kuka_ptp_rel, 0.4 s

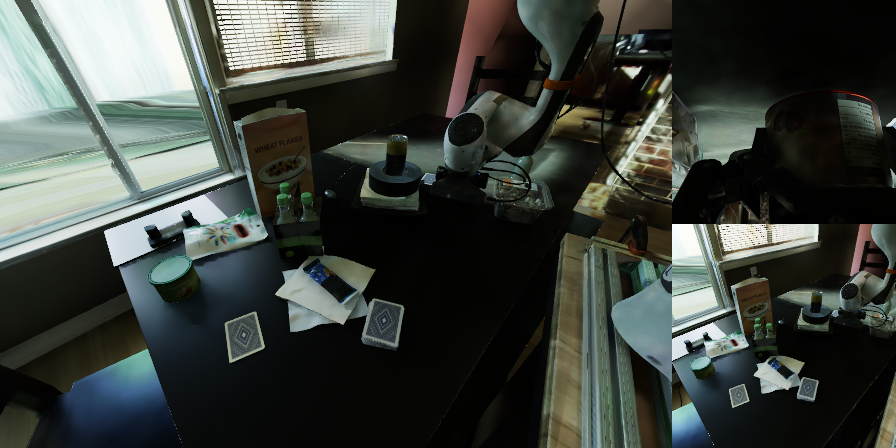R joints -35 39 -4 -123 -116 149 157, 400 -416 38, 6 -68 -73, 99 12 -2, 83. Camera 249 431 463, 51 -63 -59, -80 -60 -4

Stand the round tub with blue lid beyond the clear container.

PTP_REL {A1 -4.57, A2 1.28, A3 4.45, A4 0.47, A5 -1.44, A6 -2.28, A7 -0.52}
GRIP(59.9)
